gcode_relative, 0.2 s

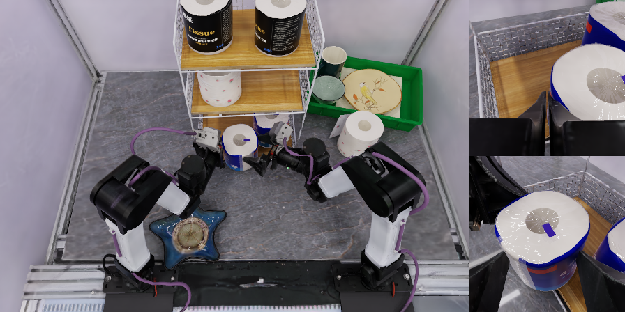R 346 0 108, 49 87 -2, 87 -49 5, 77. L 380 93 99, 94 -34 -5, -34 -94 3, 0. Camera -155 24 956, 49 3 -87, 0 -100 -3

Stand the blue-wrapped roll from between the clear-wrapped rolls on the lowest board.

T1 G91 G1 X3.4 Y3.6 Z-0.7 A0.9 B-1.0 C-4.6 S76.3
T2 G91 G1 X-12.4 Y9.8 Z4.6 A0.6 B1.9 C0.7 S0.0
